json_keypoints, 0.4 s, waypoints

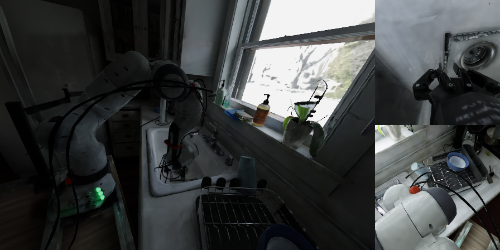R 454 -50 -158, 18 -11 -98, 50 86 0, 42. Camera 46 -508 528, 58 69 -43, 80 -59 12
{"arm": {"points": [431.9, -37.3, -40.5, 438.4, -77.0, -157.8, 469.5, -23.4, -157.8]}}

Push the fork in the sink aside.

{"arm": {"points": [434.4, -42.0, -62.5, 440.8, -81.7, -179.8, 471.1, -27.7, -180.0]}}
